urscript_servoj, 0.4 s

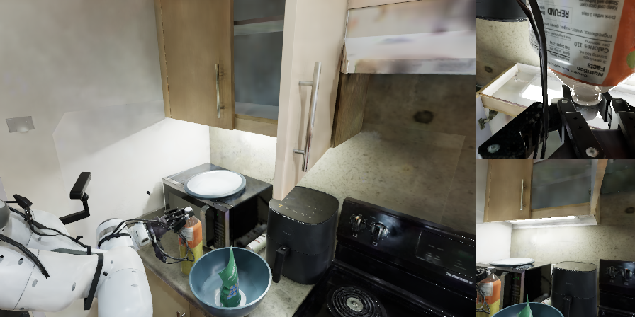R joints -25 -59 96 -158 -66 128 154, 389 196 287, 88 -40 25, 41 91 0, 31. Camera -225 -515 836, 75 57 -33, 61 -79 0
servoj([-0.4337, -1.0226, 1.6775, -2.7647, -1.1477, 2.2359, 2.6858])
rq_move(166)

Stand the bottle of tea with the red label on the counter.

servoj([-0.4340, -1.0214, 1.6721, -2.7568, -1.1505, 2.2285, 2.6812])
rq_move(254)
